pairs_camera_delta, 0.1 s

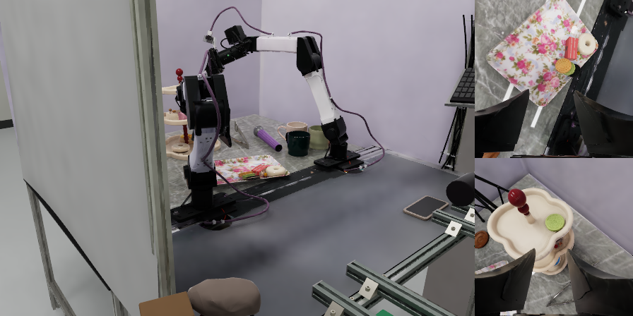R -135 -343 1670, -92 35 14, 6 -23 97, 57. L -59 -51 1334, 50 41 77, 85 -7 -52, 76. Camera 583, 0 -93 -36

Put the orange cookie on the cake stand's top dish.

R: position x=+70 y=-3 z=-30 rotation rx=+3.4 ry=-4.5 rz=+1.0 grip=+8 | L: position x=+48 y=+28 z=+28 rotation rx=-7.7 ry=-3.3 rz=-0.7 grip=-2
